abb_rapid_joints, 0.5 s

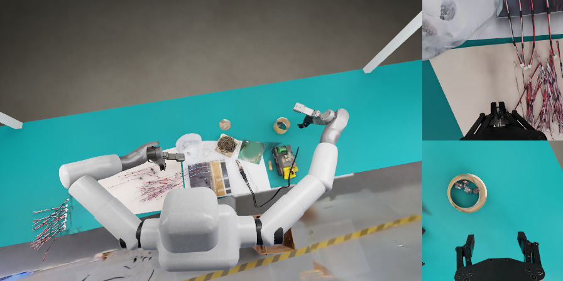R joints 83 53 -102 -25 29 -7 60, 566 -578 165, 43 10 -89, 81 -47 34, 71. L joints -109 46 138 -112 -55 48 -28, 338 228 75, 1 0 -100, -99 -13 -1, 5. Camera 55 -49 1254, 34 0 -94, -3 -100 -1
T_ROB_R: MoveAbsJ [82.8,53.2,-101.8,-25.0,29.3,-7.2,59.5], vmax, fine, tool0;
T_ROB_R: g_MoveTo 71.5;
T_ROB_L: MoveAbsJ [-108.7,46.0,138.0,-111.9,-55.4,48.5,-27.5], vmax, fine, tool0;
T_ROB_L: g_MoveTo 4.6;

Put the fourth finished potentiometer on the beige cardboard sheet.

T_ROB_R: g_MoveTo 71.9;
T_ROB_L: MoveAbsJ [-108.8,56.0,139.5,-108.0,-39.9,42.2,-39.4], vmax, fine, tool0;
T_ROB_L: g_MoveTo 0.0;
